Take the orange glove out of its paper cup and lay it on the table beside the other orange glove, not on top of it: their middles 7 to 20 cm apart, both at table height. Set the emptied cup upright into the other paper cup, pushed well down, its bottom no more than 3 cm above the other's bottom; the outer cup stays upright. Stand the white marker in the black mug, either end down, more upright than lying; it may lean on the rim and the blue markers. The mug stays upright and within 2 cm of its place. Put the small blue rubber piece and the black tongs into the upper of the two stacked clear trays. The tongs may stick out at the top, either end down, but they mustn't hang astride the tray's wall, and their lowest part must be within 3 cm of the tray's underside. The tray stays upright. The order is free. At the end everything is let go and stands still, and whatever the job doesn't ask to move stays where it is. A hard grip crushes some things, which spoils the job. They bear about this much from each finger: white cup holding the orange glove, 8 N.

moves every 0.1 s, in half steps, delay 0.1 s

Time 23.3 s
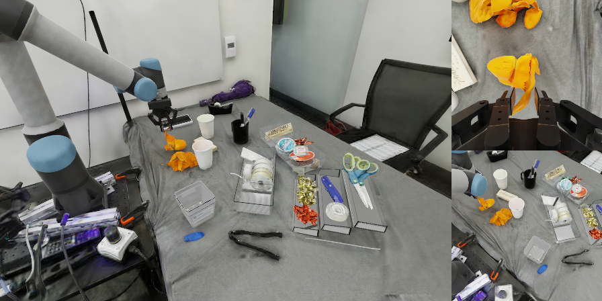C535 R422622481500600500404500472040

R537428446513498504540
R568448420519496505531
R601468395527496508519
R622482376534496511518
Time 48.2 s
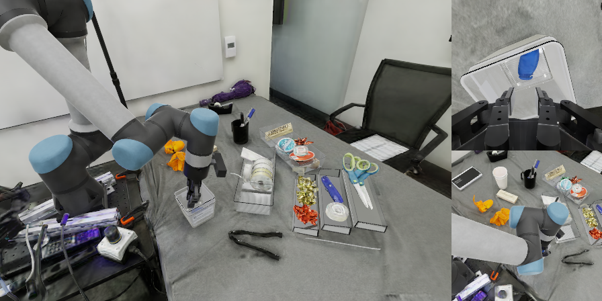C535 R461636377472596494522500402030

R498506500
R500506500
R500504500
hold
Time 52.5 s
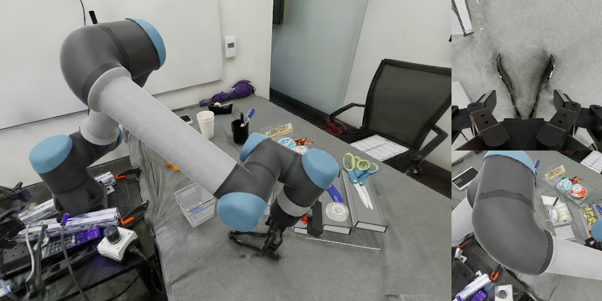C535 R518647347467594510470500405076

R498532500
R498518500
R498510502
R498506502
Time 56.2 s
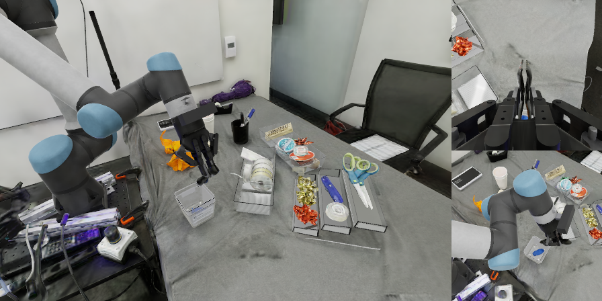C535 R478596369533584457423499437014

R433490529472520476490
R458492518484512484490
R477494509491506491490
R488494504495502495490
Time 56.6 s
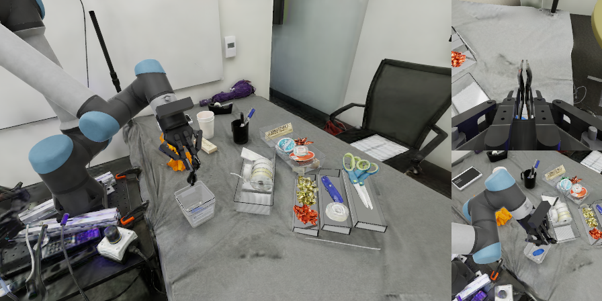C535 R470595372537576446418500443014

R494496503
R498496500
hold
hold
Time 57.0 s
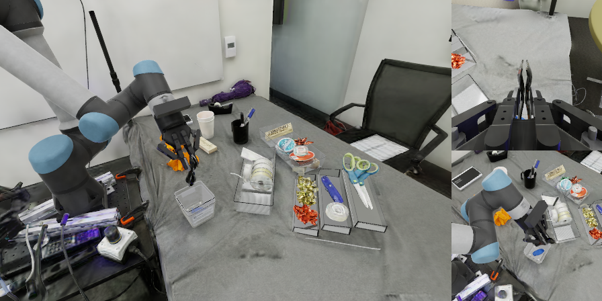C535 R470595372538574445418500443014

hold
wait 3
R500526500
R500552500
R500582500
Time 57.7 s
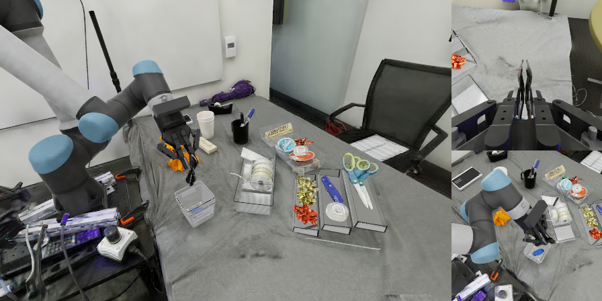C535 R470597372538574445418500443014

R500604500
R498610500
R498610500
R498594500
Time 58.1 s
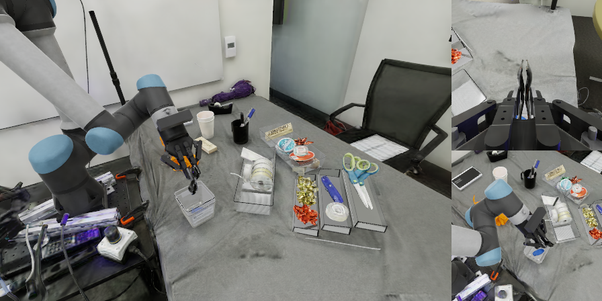C535 R470608372538574445418500443014

R498578500
R498554500500500502540
R498534500500500502540
R498520500500500502540
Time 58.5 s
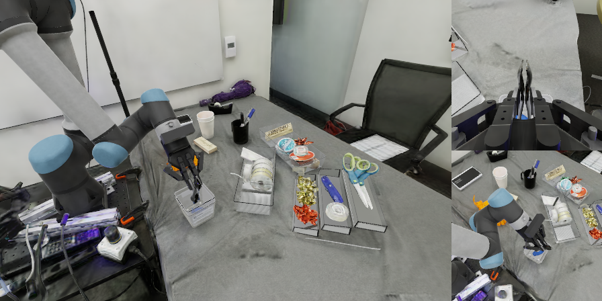C535 R470616372538574445418500443014

R498512500500500502540
R498508500500500502540
R498506500500502502535
R498506500500502502521
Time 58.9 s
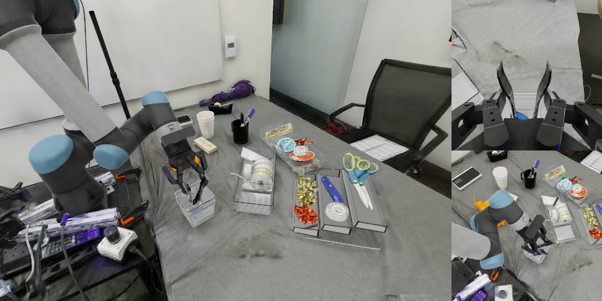C535 R470617372538574445418500443054

R498504500500500500518
R500502500500500500510
hold
hold
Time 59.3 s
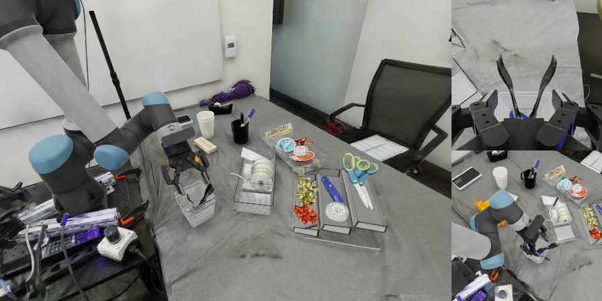C535 R470617372538574445418500443072

hold
hold
hold
hold
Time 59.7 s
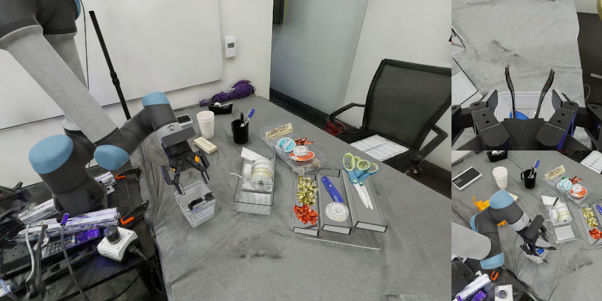C535 R470617372538574445418500443072

R492478513
R483456525
R475424538506500503513
R470398545513500508513
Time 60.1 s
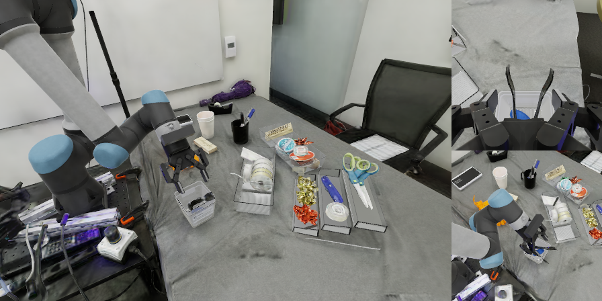C535 R468613375537575446418500443072

R472382542529500520513
R475372538544502528513
R478372529553502535500
R479374523560502538500
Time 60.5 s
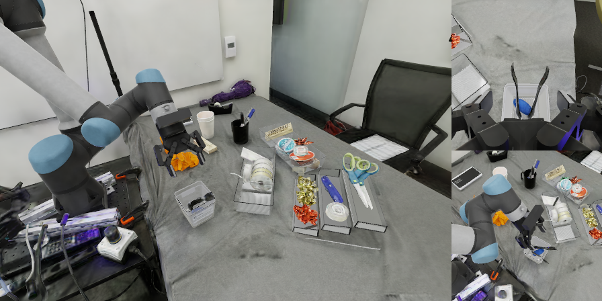C535 R466602379530584456418499443085

R482390519553502535500
R484408514544502528500
R489434510531502520500
R493458505518500512500
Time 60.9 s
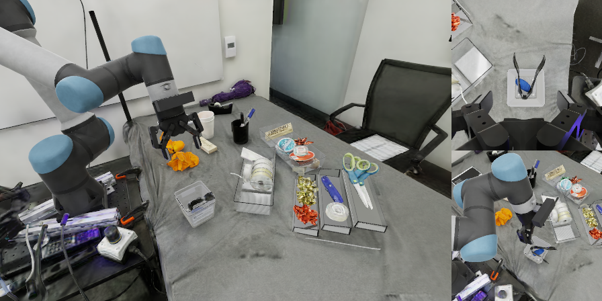C535 R464590381517595475418500443085

R496474501509500505500
R498484498
R500490498
R500492498
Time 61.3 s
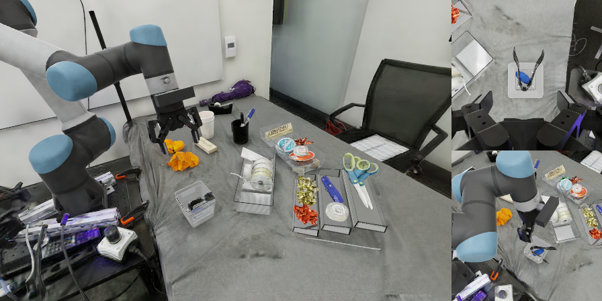C535 R463587382514597479418500443085

R502494498
R502496498
hold
hold
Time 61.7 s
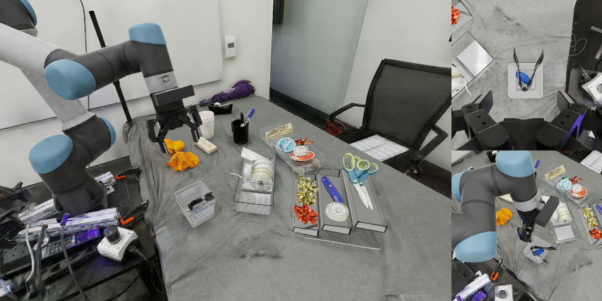C535 R463587381515597479418500443085

hold
hold
hold
hold
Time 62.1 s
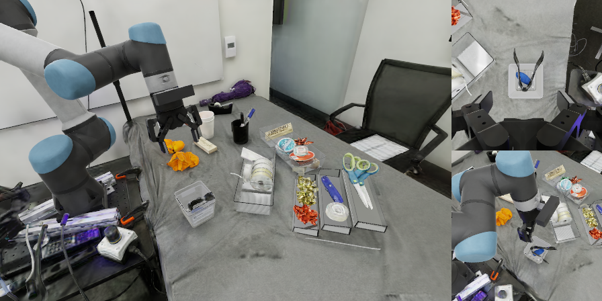C535 R464586381515597479418500443085

hold
hold
hold
hold
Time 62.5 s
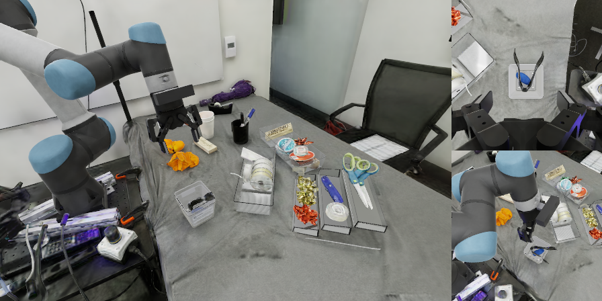C535 R464586381515596479418500443085

hold
hold
hold
hold
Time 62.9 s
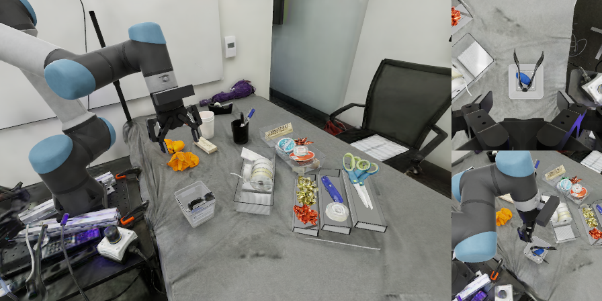C535 R464586381515596478418500443085

done
